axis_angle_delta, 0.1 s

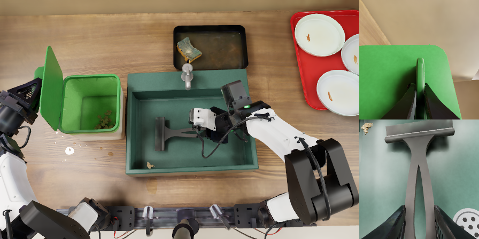R 258 -55 63, 0 61 -79, 100 -7 -5, 31. L 329 360 285, 88 -46 -11, 2 -20 98, 9. Camera 30 4 900, 31 1 -95, -2 -100 -1

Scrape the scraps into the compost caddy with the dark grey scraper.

right position: -1.3 0.3 -2.6; rotation: 0.87 0.44 0.22 9.9; gripper: 0.0
left position: 0.0 0.0 0.0; gripper: 0.0
